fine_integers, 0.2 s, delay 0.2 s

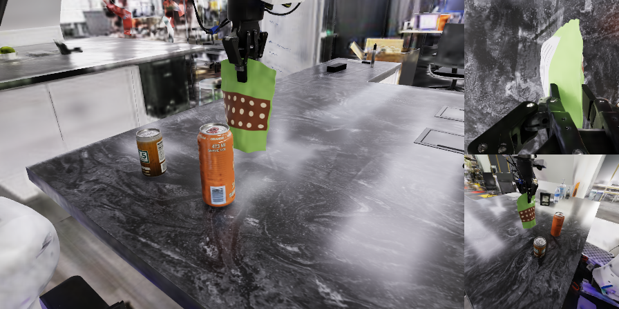R 580 77 210, 0 0 -100, -100 -6 1, 27. Camera 14 -382 372, 66 60 -45, 66 -75 -3
57978,7724,20983,22862,-21464,-19,2673

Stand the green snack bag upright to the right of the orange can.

57782,7676,20956,22875,-21457,-13,1
